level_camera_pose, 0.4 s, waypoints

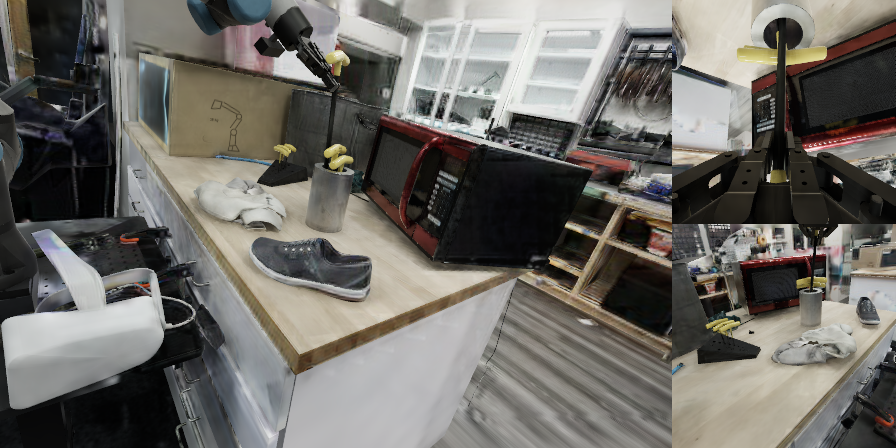R -15 -19 788, 75 65 -14, 25 -8 97, 11. Camera 325, 7 37 93, 98 -19 0
R496495447575565486525492597011

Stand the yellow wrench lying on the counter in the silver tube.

R497507448574565486524493597000
